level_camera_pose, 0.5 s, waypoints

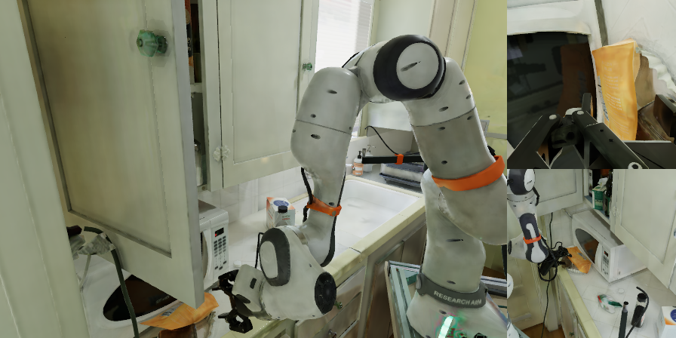R -89 557 616, -64 54 54, 26 82 -51, 59. Camera 684, 0 30 95, 100 0 0
R478639404436554554526582449059

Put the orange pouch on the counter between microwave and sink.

R477646401432553551522581445060
